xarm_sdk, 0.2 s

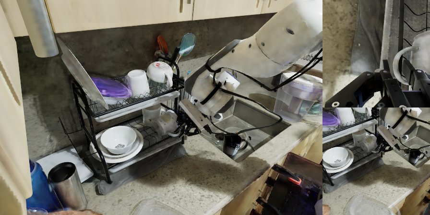R 603 56 261, 44 30 -85, 90 -16 40, 27. Camera 233 620 816, 55 -65 -53, -76 -65 1
arm.set_servo_cartesian([602.8, 55.8, 260.8, 154.5, -19.7, 88.9])
arm.set_gripper_position(262)

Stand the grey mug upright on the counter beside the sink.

arm.set_servo_cartesian([611.4, 56.8, 250.5, 154.6, -20.4, 89.3])
arm.set_gripper_position(260)
